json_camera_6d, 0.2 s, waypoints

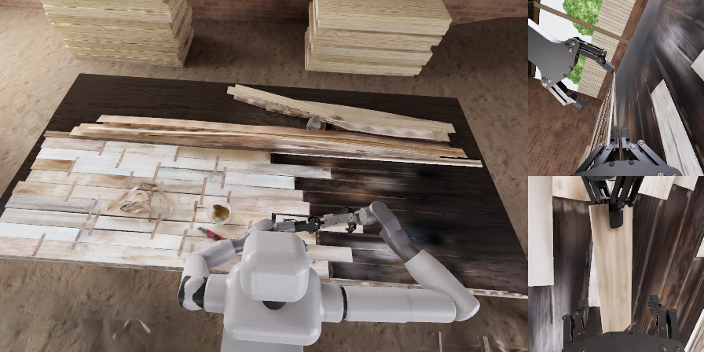R 359 192 1165, -7 22 97, -12 -97 21, 72. L 271 215 1204, 99 -10 10, 3 82 57, 3. Camera 1256, 2 -51 -86
{"right": {"position": [0.359, 0.192, 1.165], "rotation": [-0.990, 0.105, -0.099, -0.124, -0.970, 0.208], "gripper": 0.072}, "left": {"position": [0.271, 0.215, 1.204], "rotation": [0.137, 0.559, -0.818, 0.030, 0.823, 0.568], "gripper": 0.003}}

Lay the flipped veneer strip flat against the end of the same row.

{"right": {"position": [0.358, 0.195, 1.172], "rotation": [-0.990, 0.104, -0.099, -0.123, -0.969, 0.212], "gripper": 0.072}, "left": {"position": [0.271, 0.214, 1.203], "rotation": [0.140, 0.849, -0.509, -0.028, 0.517, 0.856], "gripper": 0.000}}
